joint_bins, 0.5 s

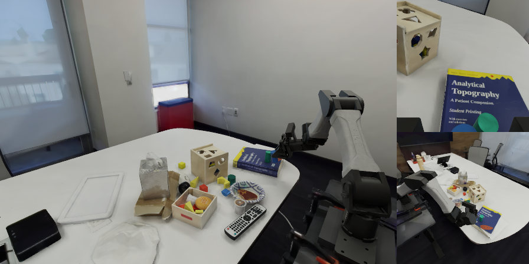R joints -63 147 89 13 -62 -54, 359 -417 115, 94 10 -33, 18 -96 21, 26. Camera 42 539 602, 61 -71 -36, -76 -65 -2

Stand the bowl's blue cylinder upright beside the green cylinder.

126 161 135 233 123 216 52
